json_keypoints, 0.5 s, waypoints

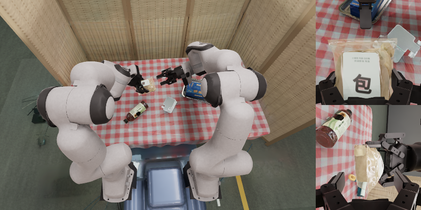R 520 -5 212, -22 92 -33, -7 32 94, 72. L 501 85 179, 12 -65 -75, -98 -20 1, 67. Camera -136 11 1120, 47 0 -88, -1 -100 0
{"right": {"points": [546.2, -115.0, 251.1, 523.7, -19.3, 168.3, 516.8, 10.1, 254.9]}, "left": {"points": [486.3, 163.2, 268.3, 458.5, 76.3, 179.0, 543.8, 93.4, 178.3]}}

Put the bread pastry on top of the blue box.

{"right": {"points": [524.6, -24.7, 215.6, 502.7, 72.2, 134.1, 497.0, 100.7, 221.4]}, "left": {"points": [485.5, 163.6, 269.1, 458.4, 77.1, 179.2, 543.6, 94.9, 178.7]}}
